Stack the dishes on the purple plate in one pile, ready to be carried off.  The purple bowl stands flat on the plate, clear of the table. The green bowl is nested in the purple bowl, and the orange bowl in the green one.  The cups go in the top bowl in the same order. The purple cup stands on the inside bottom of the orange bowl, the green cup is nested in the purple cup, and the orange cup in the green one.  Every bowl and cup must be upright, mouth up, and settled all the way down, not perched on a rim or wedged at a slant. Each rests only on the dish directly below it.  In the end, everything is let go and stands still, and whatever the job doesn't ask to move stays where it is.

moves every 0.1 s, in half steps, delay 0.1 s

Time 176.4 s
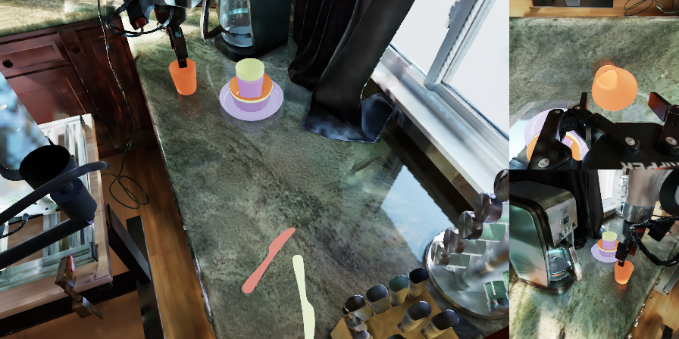C553 R446644452498600501464498593088e367523381

R505498504
R505498504
R505498504
R504500502
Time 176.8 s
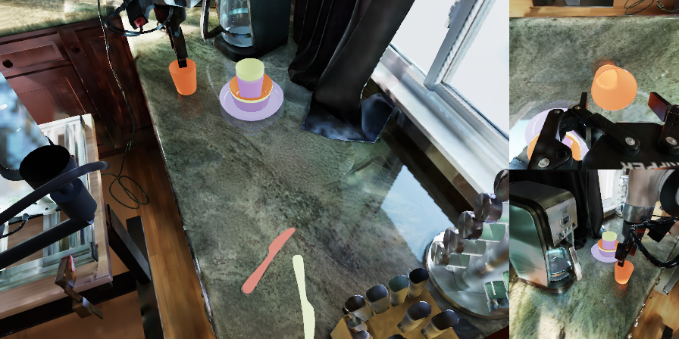C553 R446644453499600500465499594088e367523381

R504500500
R504500500
R504500500
hold
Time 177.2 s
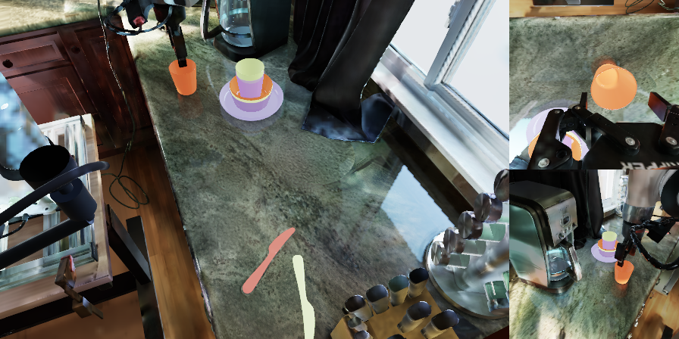C553 R446644453499600500466500594088e368523381

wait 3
R503516501
R503530501
R503540501
R499544498
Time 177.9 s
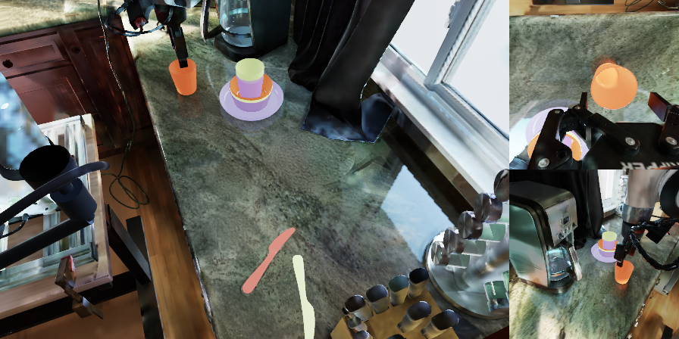C553 R446645453500600500466500594088e368523381

R498542497
R498532497
R498526497
R498524497
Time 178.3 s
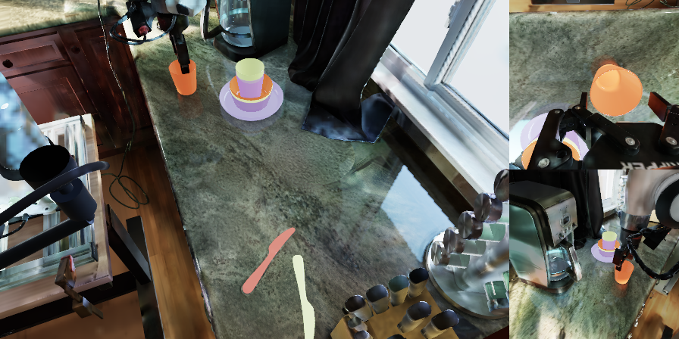C553 R447650454499600500466500594088e371524384

R497524495
R497526495
R497522495
R497516495
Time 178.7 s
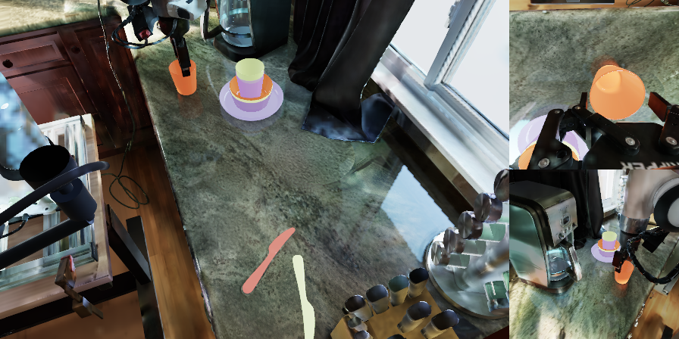C553 R447652454500600500466500594088e372524385

R497512495
R497508495
R497508495
R497506495
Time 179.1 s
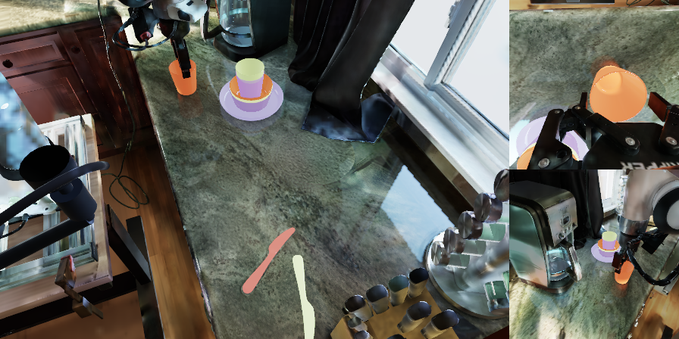C553 R447653453499600500466500594088e373524385

R498504497
hold
hold
hold
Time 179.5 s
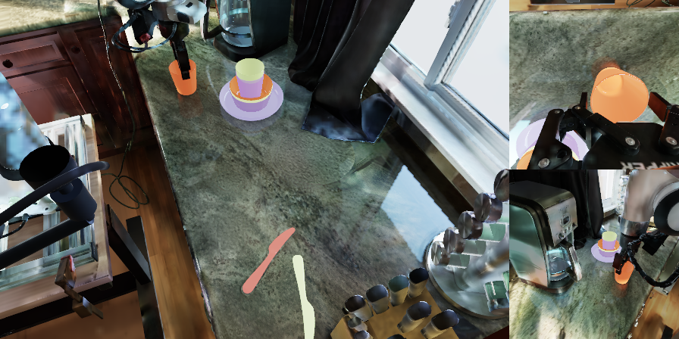C553 R446654453499600500466500594088e373524385

hold
R502500499500500500460
R502500499500500500460
R502500499500500500460
R500500500500500500460
